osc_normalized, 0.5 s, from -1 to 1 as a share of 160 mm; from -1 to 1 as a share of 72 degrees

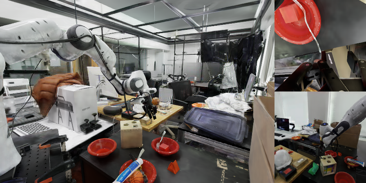R 766 104 180, 23 -23 -95, 4 97 -23, 42. Camera 173 -567 551, 56 81 -20, 82 -57 -1

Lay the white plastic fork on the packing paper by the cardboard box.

[0.090, -0.192, -0.134, -0.076, 0.010, 0.162, 0.17]
